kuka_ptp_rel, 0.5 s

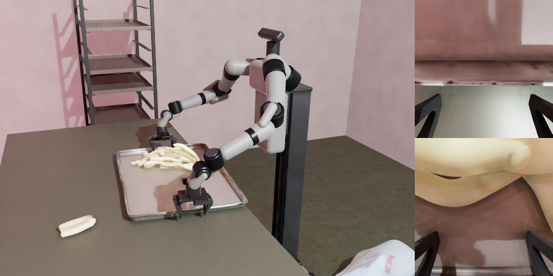R joints -2 55 -10 -110 -23 17 -77, 426 -288 16, 2 26 -97, 100 -8 0, 89. L joints -36 45 -35 -59 -21 -13 -70, 491 363 26, -2 -17 -99, -100 8 1, 90. Camera 931 1690 836, -33 -88 -34, -94 35 0

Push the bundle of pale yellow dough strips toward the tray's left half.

R: PTP_REL {A1 0.11, A2 0.11, A3 0.03, A4 -0.18, A5 0.05, A6 0.08, A7 0.05}
R: GRIP(89.3)
L: PTP_REL {A1 0.02, A2 0.22, A3 -1.30, A4 -1.88, A5 0.66, A6 2.02, A7 0.43}
L: GRIP(89.3)
